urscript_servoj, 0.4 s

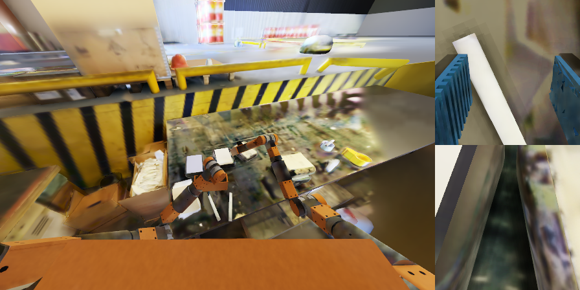R joints 141 -91 -104 -66 18 80 -10, 669 -130 93, 55 27 -79, 43 -90 0, 88. L joints -108 -113 143 -95 2 122 -59, 388 37 48, 7 0 -100, 6 -100 1, 37. Torso joints 137. Base. Camera 59 -1 703, 74 1 -67, 0 -100 -2
servoj([2.4646, -1.5877, -1.8125, -1.1563, 0.3203, 1.3885, -0.1740]) # right
rq_move(0) # right
servoj([-1.8836, -1.9786, 2.5041, -1.6643, 0.0418, 2.1289, -1.0277]) # left
rq_move(149) # left
set_torso([0.137])
set_base([0.000, 0.000, 0.0000])

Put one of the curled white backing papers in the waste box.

rq_move(1) # right
servoj([-1.7568, -2.0227, 2.5773, -1.7306, 0.2058, 2.1863, -1.3193]) # left
set_base([0.000, 0.000, 0.0002])
